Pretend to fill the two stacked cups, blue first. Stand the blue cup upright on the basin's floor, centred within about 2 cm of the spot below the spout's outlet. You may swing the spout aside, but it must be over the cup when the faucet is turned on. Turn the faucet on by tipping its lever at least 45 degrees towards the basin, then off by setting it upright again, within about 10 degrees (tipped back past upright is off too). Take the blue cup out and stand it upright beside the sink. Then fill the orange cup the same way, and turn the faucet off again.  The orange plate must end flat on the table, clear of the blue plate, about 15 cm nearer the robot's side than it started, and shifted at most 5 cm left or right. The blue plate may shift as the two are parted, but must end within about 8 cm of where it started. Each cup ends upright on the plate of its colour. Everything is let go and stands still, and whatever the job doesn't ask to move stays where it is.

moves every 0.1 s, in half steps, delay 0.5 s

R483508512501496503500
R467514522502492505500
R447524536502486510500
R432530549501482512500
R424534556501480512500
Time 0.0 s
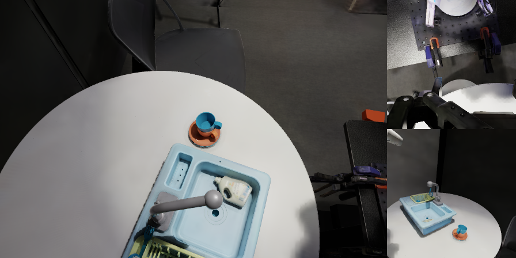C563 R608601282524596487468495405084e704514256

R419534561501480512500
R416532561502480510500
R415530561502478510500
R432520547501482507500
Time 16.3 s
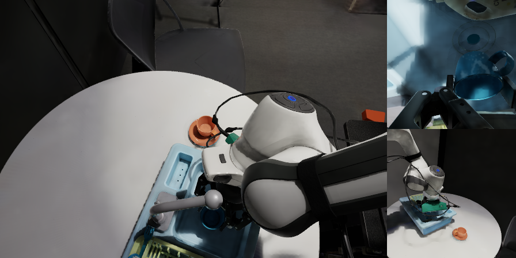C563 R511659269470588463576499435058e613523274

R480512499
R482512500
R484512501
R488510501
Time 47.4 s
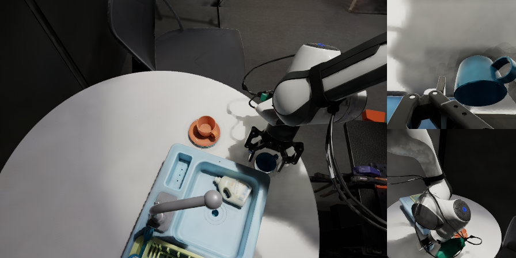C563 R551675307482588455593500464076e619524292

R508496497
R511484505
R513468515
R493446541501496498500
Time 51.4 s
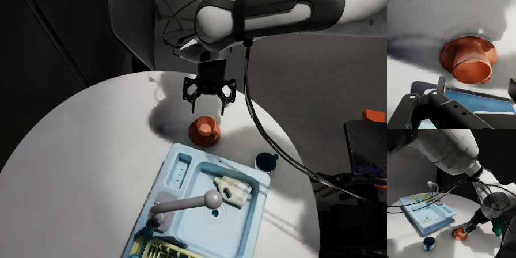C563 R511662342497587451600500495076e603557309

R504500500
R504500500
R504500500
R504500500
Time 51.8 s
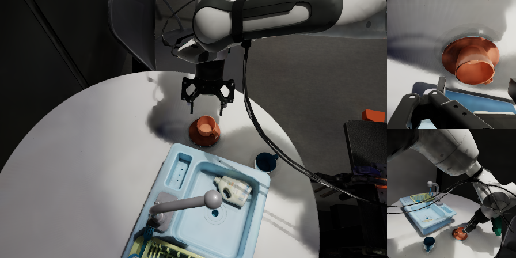C563 R510662342497587451600501495076e602557308

R504500500
R504516491
R504528482
R503536477
R496538476
R493536479
R488532483
R489528486
R488524488
R488524488
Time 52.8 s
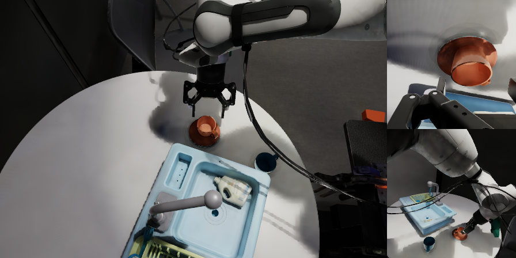C563 R512664340498587451600499495076e602558308

R486524487
R486520488
R487514491
R487510494
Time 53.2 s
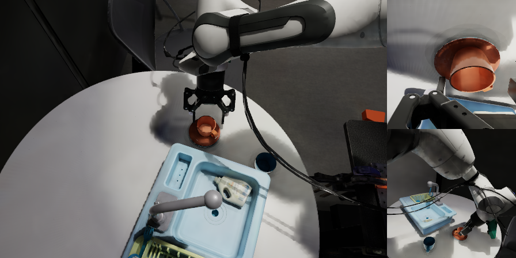C563 R512668338499587451600498495076e601558307

R487508494502500505500
R487506494502500505500
R487506494502500505500
R489506495
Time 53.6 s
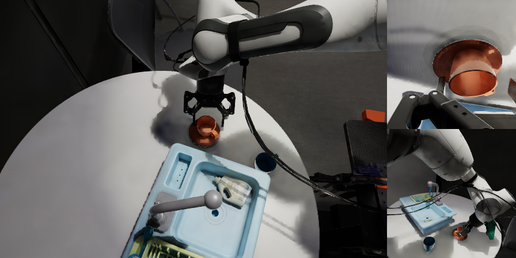C563 R512670337500587451600498495076e601559307

R495504497
hold
hold
hold
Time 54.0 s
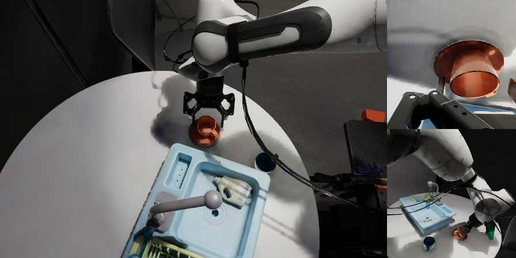C563 R512671336499588452600498495076e601559307

hold
hold
R500498500499500502460
R500498500499500502460
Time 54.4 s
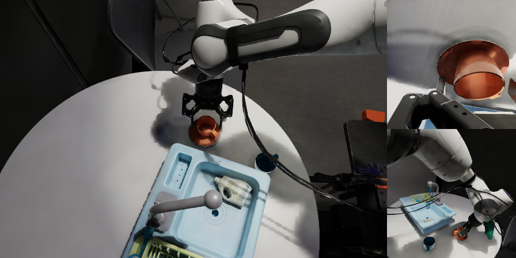C563 R511672336498588452600499495076e601559307

R500498500499500502460
R502498501498500499460
R502498501498500499460
R502498501498500499460
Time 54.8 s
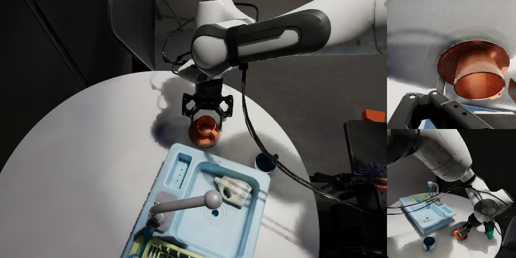C563 R511672336498588452600500495075e601559307

R503498499498500499460
hold
hold
hold
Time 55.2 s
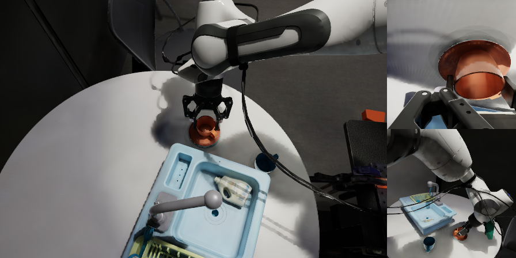C563 R510672336497588452600501495058e601559307

hold
R502478496
R500460496500502500490
R503422481500510500490
R509392464500518500490
R518374435501532498490
R529370414502542496490
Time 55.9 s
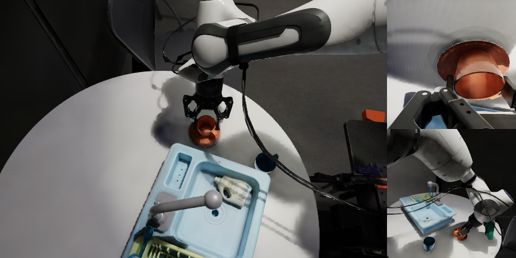C563 R511672336497588452600500495058e601558307

R533396400504546495490
R536424395504544495490
R538446396504542495490
R536466400504540495490
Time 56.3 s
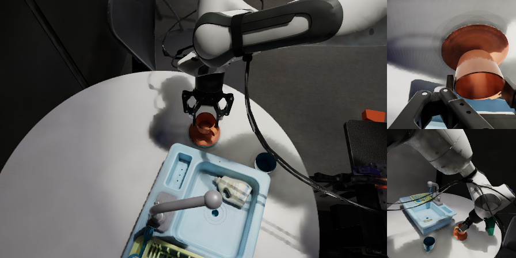C563 R510663334495587451600501492058e603552305

R532474402506540496490
R527478404506540496490
R523482404506540496490
R521484403506540496490
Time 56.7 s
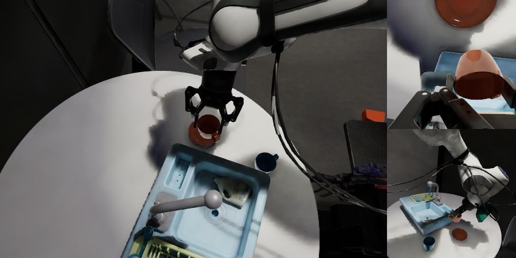C563 R510647321485586451596501473058e610534297

R519486407505540498490
R516490408505538498490
R514494409505538498490
R510498411505536498490
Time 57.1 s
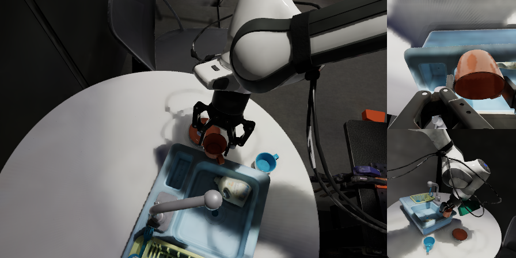C563 R513644306479586454590500457058e617524288

R499516420505532498490
R491534429504526500490
R483546438504522500490
R475560456504518500490
